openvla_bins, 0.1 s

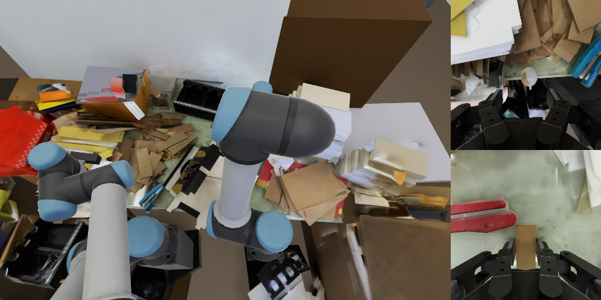R 133 -85 1118, -1 47 88, -23 86 -46, 27. L -457 151 852, -1 48 88, 99 11 -5, 62. Camera 962, 1 -47 -88

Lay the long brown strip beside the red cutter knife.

129 126 120 128 128 129 1 128 128 128 128 128 128 185
